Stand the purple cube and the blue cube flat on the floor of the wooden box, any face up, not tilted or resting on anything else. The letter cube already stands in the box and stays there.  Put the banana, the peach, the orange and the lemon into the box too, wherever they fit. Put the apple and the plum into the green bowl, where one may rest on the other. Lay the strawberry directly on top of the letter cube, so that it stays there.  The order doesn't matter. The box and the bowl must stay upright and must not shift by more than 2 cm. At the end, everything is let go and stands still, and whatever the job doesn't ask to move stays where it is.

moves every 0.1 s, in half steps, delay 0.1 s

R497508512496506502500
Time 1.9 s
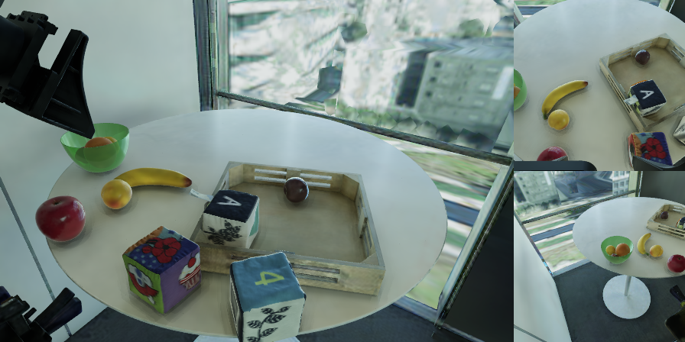C530 R443540344544566561582498443074

R493516526490510505500
R490530548483520509500
R486550559474528512500
R484568558469536512500
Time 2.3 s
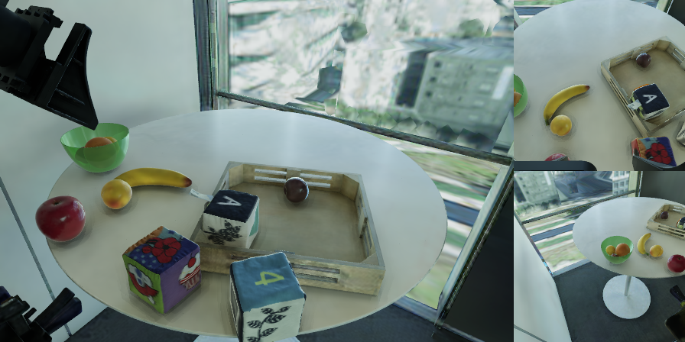C530 R442539350546567558580497440074

R486572550468542511500
R488568547472544504500
R490562548474546501500
R488560547478544498500
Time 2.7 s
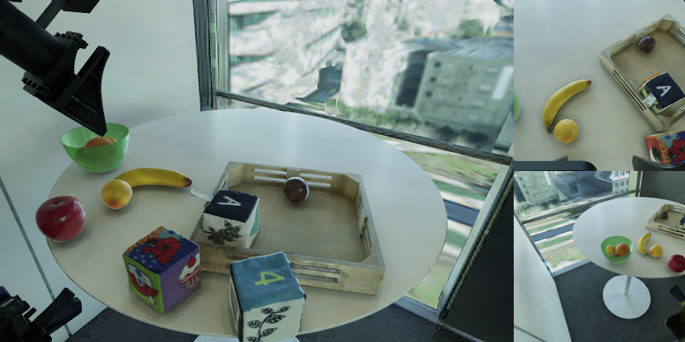C530 R438548363550575543571492430074

R487560548481544496500
R488562547484544495500
R488562547487544495500
R487562548492544493492
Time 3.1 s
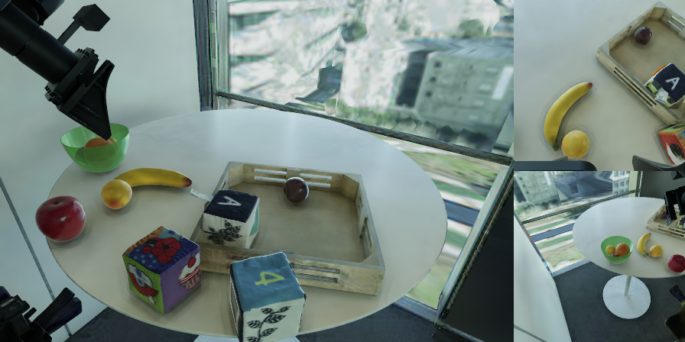C530 R436555375558576529557487419074

R486562550497542493492
R486560547500542493500
R486558547503540495500
R487556541505538496500
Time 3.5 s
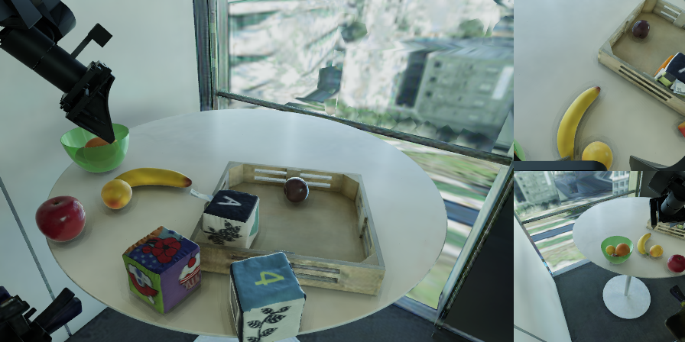C530 R433562387565574520541488410067

R492548525502530497500
R494544517502526497500
R495540513501522498500
R493538515501520498500
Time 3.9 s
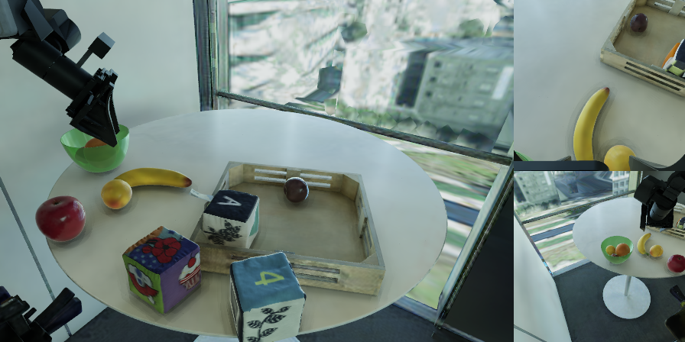C530 R431566394568572515528494404066

R493540512501516498500
R491540507498512499500
R493538503496510500500
R496538502494510499500
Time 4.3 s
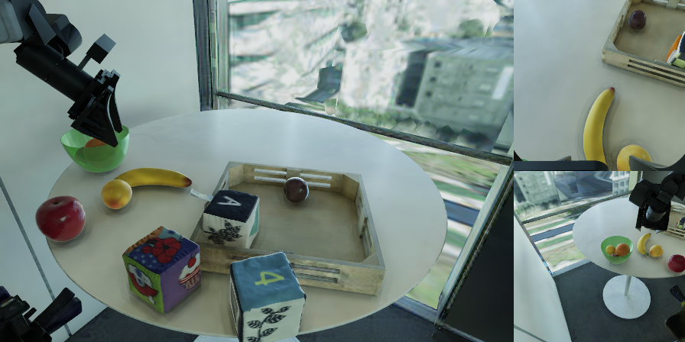C530 R430568398569571515522499402066

R495538504494510499500
R495540501494508499500
R494536499493508500500
R494534494493506500500
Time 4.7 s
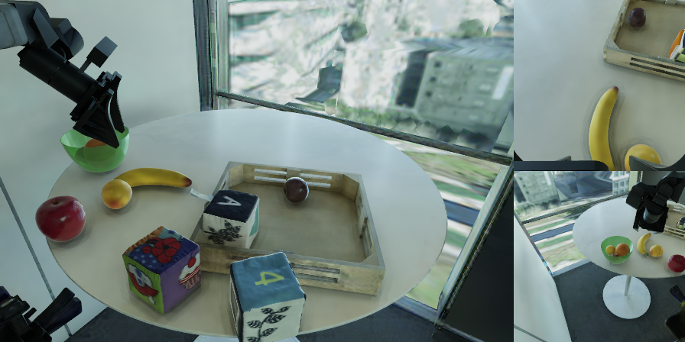C530 R430569400570570514518502402066

R497532493491504499500
R497532489489502498500
R497532489488502500500
R497532489488500500500
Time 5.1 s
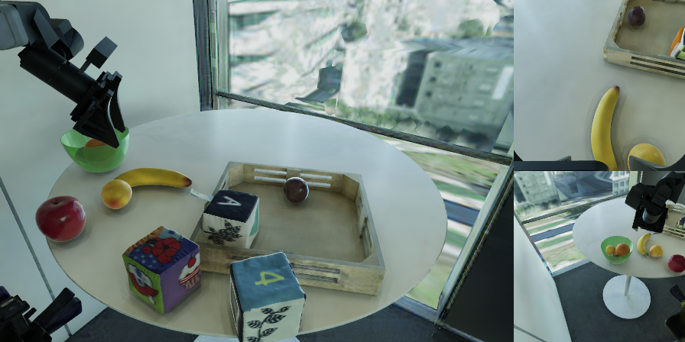C530 R430569401570570514516503401066

R496530488488500500500
R496524491491500499500
R499516495493500500500
R500510496
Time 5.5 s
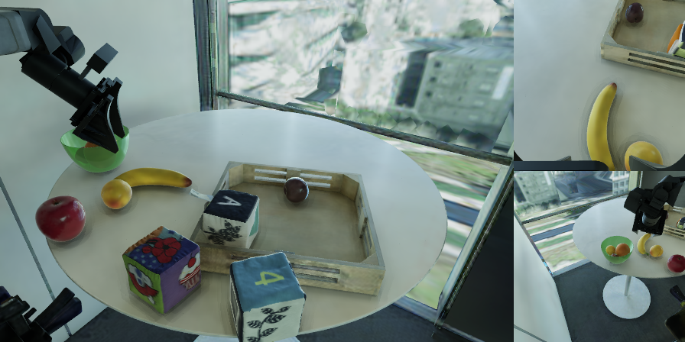C530 R429573400570571511516500401066

hold
R502492501
R502488504
R502488504
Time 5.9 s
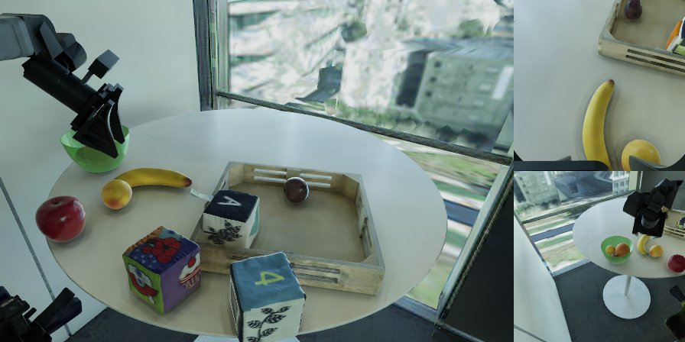C530 R429575399570571509516496401066

R502488504
R501490503
R501494503
R499496502
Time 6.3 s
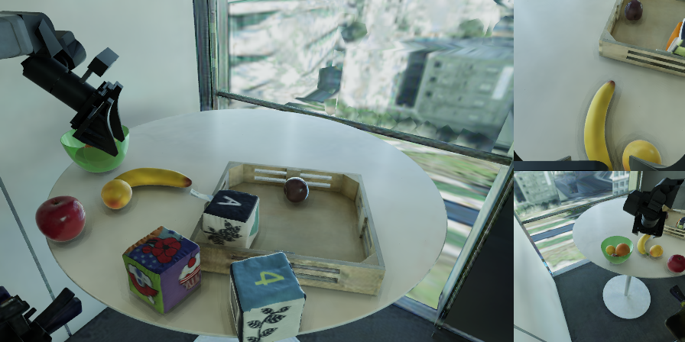C530 R429574399570571510516497401066

R499496502
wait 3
R525514505507508504500
R551528512515516507500
R569544521522522511500
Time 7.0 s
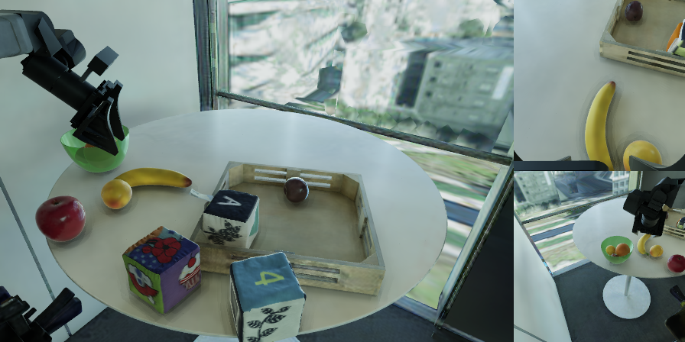C530 R430574400570571510515499401066

R580550522525524513500
R556532524524518510500
R532536528520512510500
R514540527514508508500
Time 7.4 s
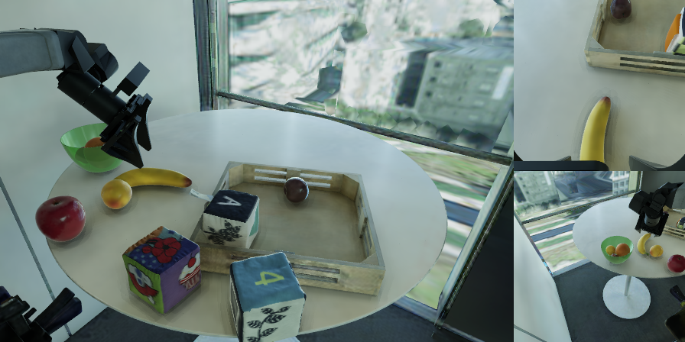C530 R443580400568573506502506400066

R503548525509504508500
R506554517505504508500
R502558513500502507500
R501554505498502508500
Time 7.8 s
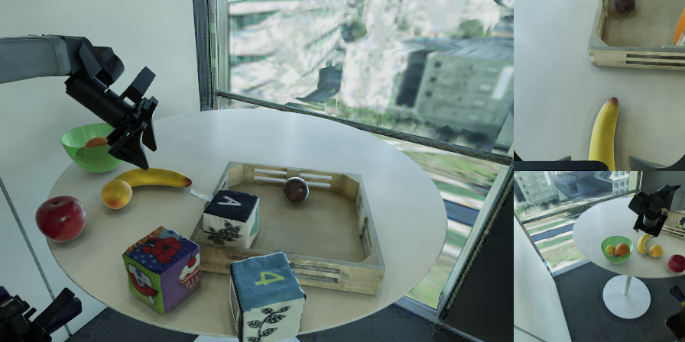C530 R444583403567574509500511401066

R502552504496502507500
R502550501494502506500
R503546502495502504500
R502540504
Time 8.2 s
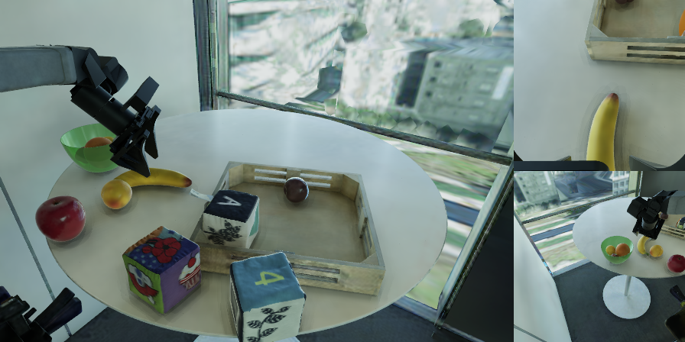C530 R444588403566575507500509400066

R502532504
R502524504
R502524504
R502522501
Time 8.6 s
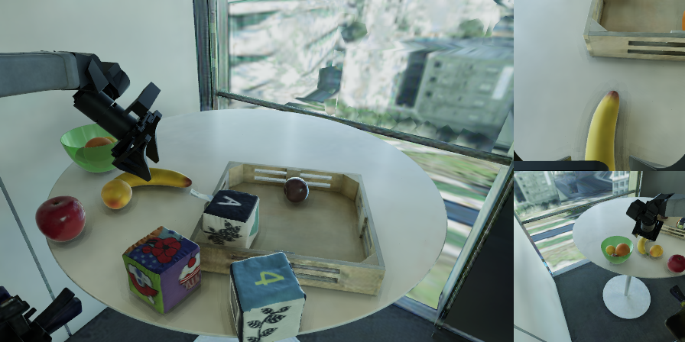C530 R444590403566575506500509400066

R502520501
R503522499
R500520500
R501520498
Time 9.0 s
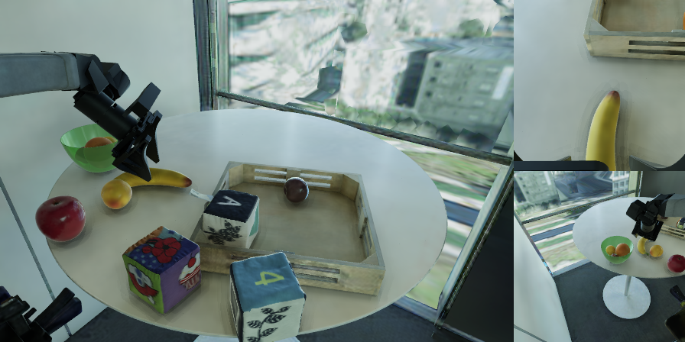C530 R444591404566575506500509400066

R501514498
R502510501
R500506500
R500504500
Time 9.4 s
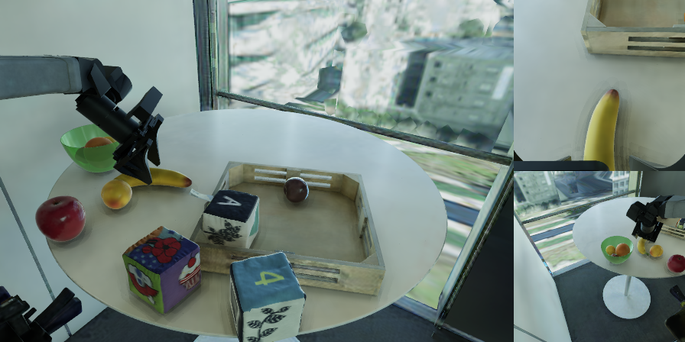C530 R444593403565576506499509400066

hold
hold
R498500499497500501460
R498500499497500501460
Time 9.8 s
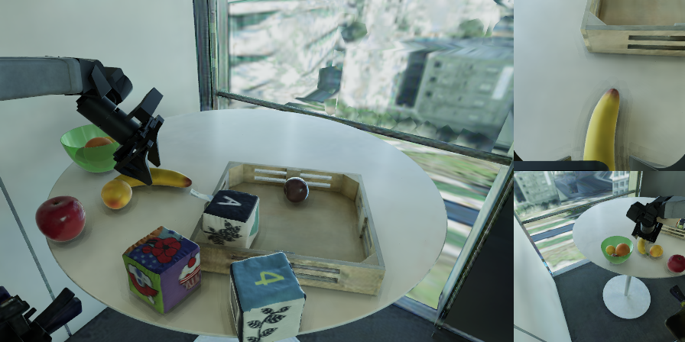C530 R444593403565576506499509400059

R500498500497500501465
R499494497499500502485
R499494497500500500488
R499494497500500500488
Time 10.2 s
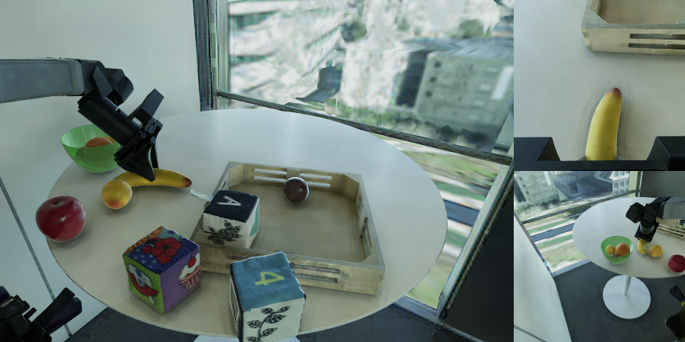C530 R444594404565576506499508400030

R499494497500500500489
R499494497
R499494497
R499494497
R499496497
R499496497
R499496497
R499496497
R499496497
R499496497
R499496497
R498496499
hold
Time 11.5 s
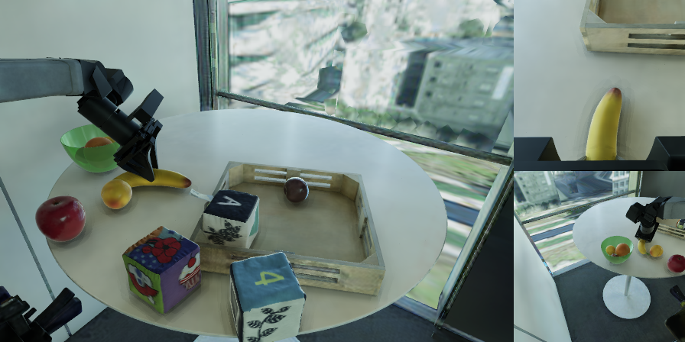C530 R444594403565576505499508400030

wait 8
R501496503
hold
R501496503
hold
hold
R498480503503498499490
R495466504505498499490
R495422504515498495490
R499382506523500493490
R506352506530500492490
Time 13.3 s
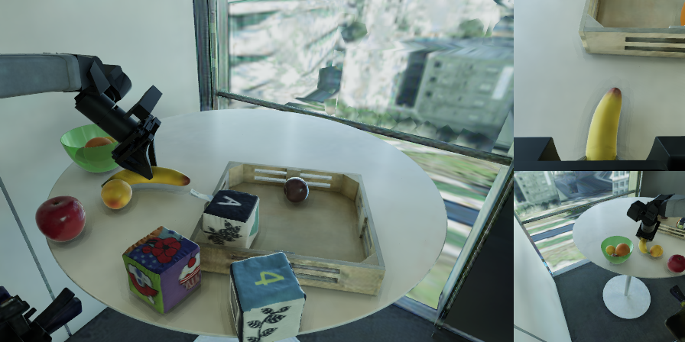C530 R444589402565576506499509400030

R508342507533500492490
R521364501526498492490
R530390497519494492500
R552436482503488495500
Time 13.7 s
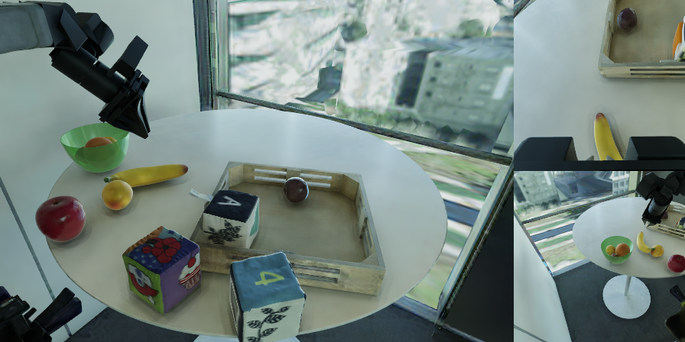C530 R444565403568571519500525403017

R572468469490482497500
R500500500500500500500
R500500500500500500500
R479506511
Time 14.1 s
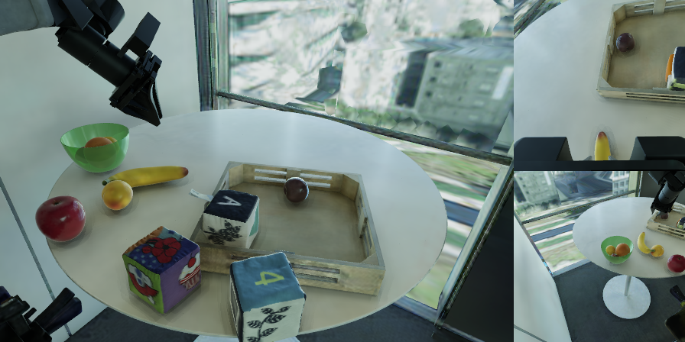C530 R452558398568571520502525403018

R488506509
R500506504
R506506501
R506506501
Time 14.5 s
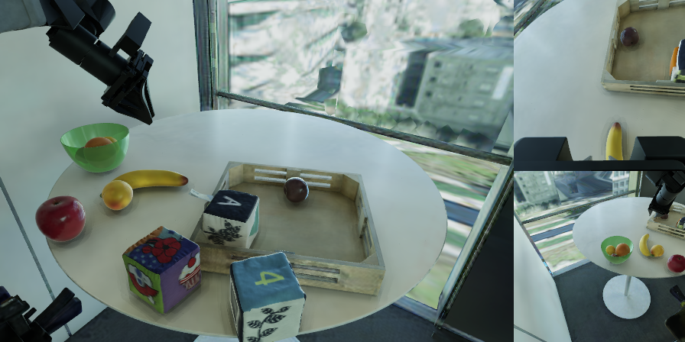C530 R449558399567571521504526403018

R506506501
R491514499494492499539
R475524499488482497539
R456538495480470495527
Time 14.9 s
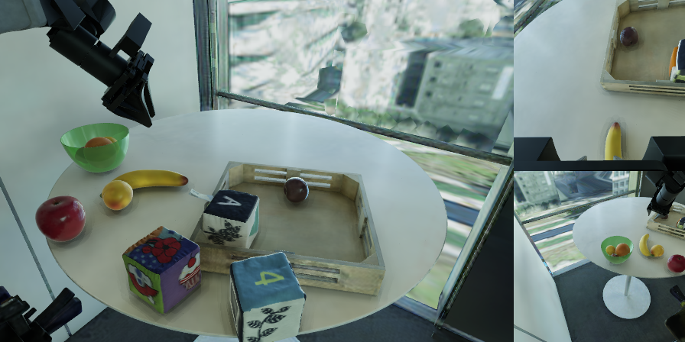C530 R448560398567571520505524403041

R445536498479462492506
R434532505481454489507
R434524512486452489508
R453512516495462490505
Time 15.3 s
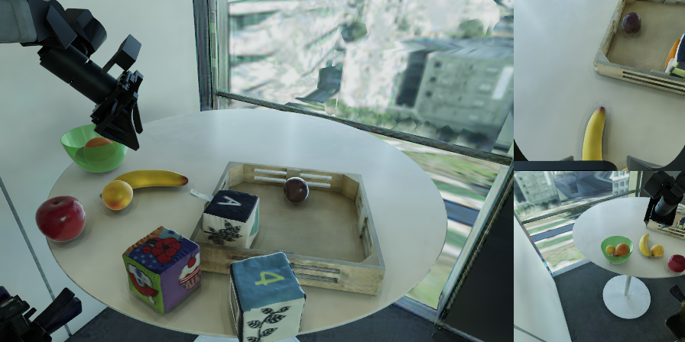C530 R441568394565573520521508403064

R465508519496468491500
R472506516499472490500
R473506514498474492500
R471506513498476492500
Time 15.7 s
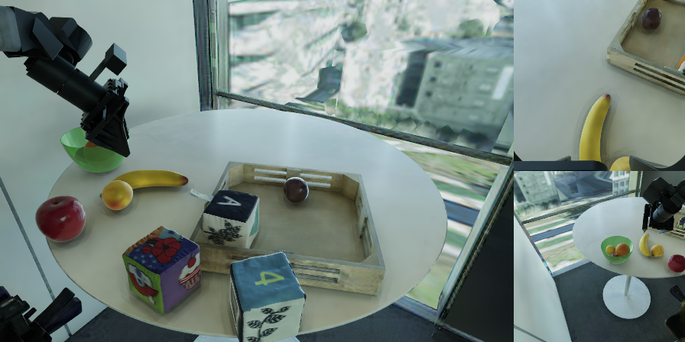C530 R435572394564573525536501407067

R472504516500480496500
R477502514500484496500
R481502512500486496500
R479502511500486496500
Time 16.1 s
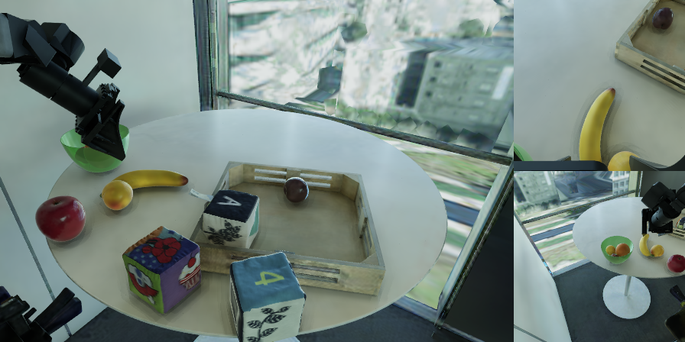C530 R432573394563572528543497410067

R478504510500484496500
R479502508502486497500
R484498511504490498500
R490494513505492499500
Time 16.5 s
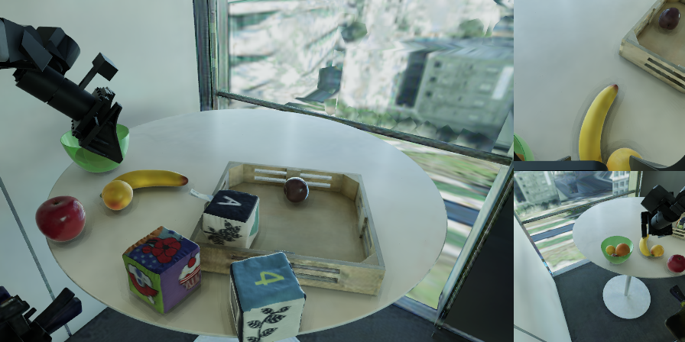C530 R430575393563572530548494412067

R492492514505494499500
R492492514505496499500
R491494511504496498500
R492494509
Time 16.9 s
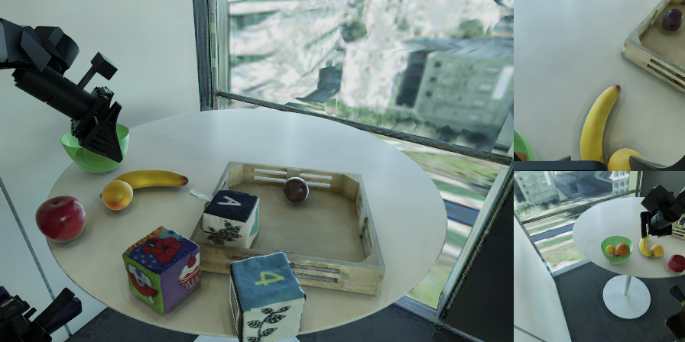C530 R430575394562572531549495413067

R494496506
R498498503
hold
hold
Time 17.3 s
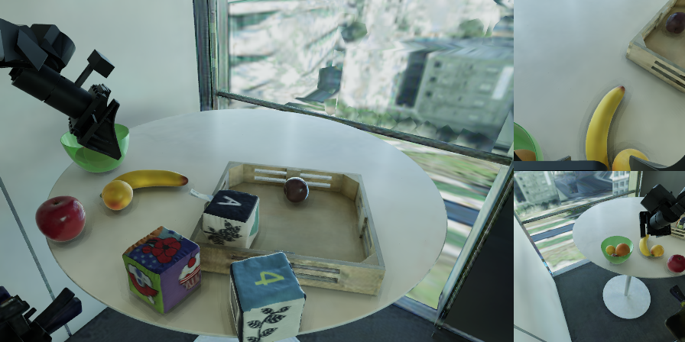C530 R429574395562571533551496414067

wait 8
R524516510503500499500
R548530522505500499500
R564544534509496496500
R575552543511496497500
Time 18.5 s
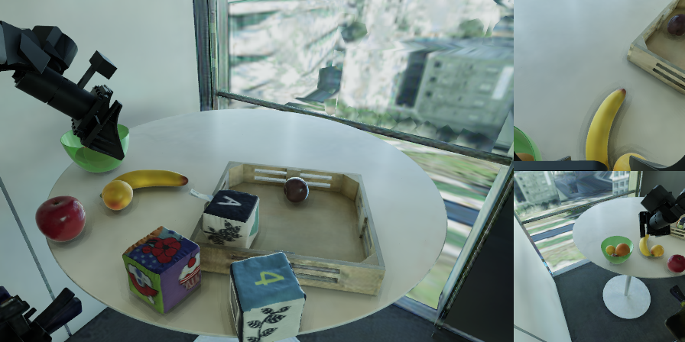C530 R432575396563569535551497414067

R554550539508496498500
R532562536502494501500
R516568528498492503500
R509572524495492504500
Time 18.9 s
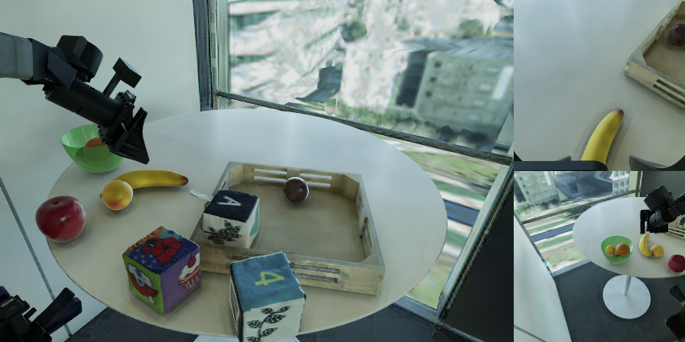C530 R441579400565566538550500413067

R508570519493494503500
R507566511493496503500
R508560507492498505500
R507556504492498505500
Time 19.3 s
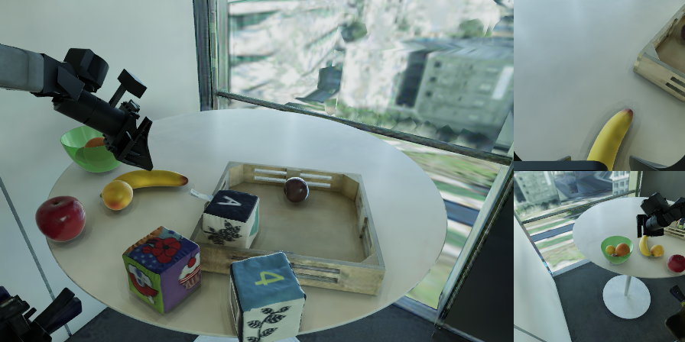C530 R441584402564567539553499415067

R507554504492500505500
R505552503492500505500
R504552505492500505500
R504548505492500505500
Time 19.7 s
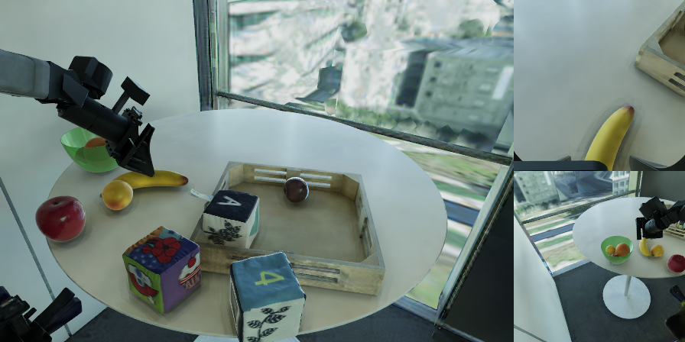C530 R441588402563568537553497415067

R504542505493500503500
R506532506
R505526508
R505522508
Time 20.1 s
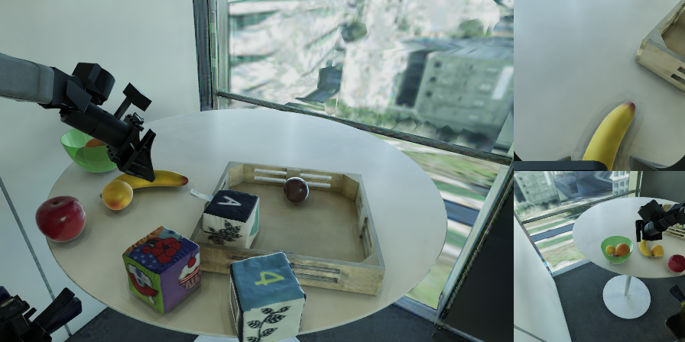C530 R441591402563569536553496415067

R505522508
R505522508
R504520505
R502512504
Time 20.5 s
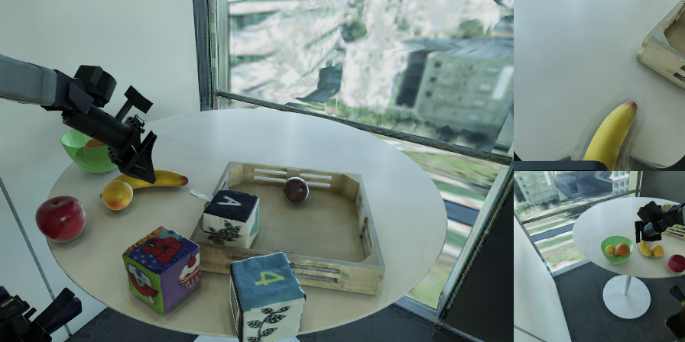C530 R442593402563570535553495415067

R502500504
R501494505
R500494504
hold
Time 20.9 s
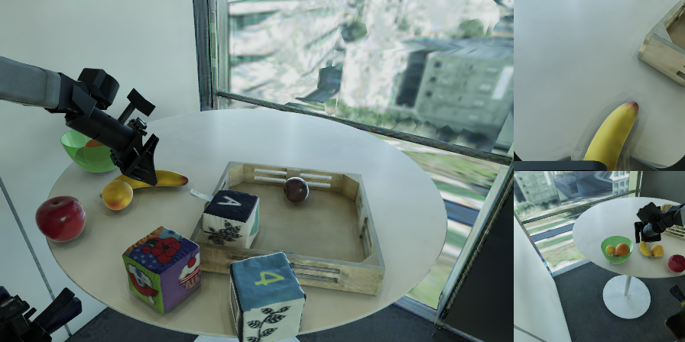C530 R442594403562570535553495415067

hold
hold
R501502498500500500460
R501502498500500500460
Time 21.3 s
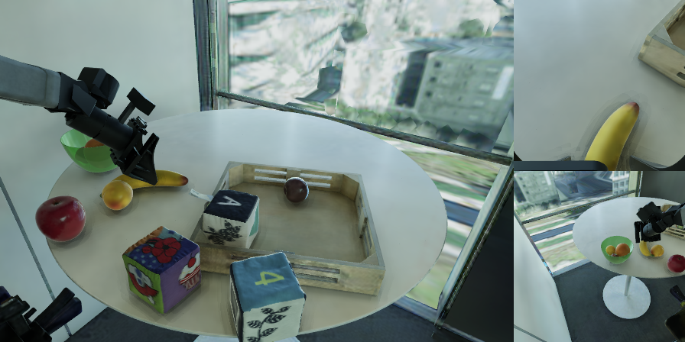C530 R442594403562570535553496415060

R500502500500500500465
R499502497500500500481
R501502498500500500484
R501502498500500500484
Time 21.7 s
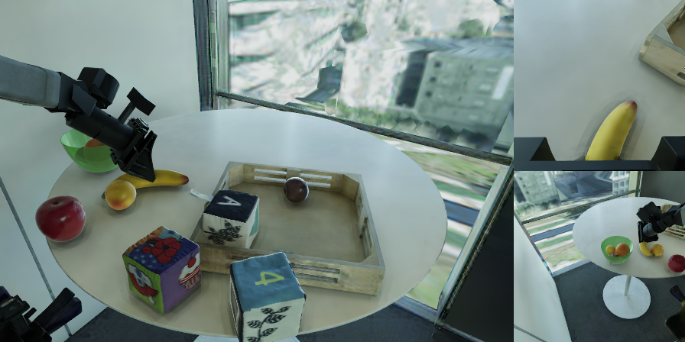C530 R442594403562570535553496415034

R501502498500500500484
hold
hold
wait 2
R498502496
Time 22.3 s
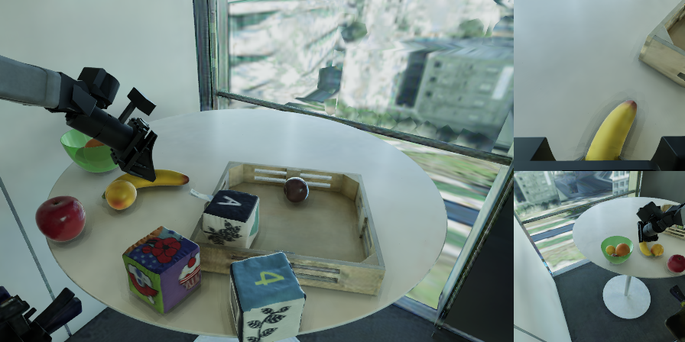C530 R442593403562570535553496415034

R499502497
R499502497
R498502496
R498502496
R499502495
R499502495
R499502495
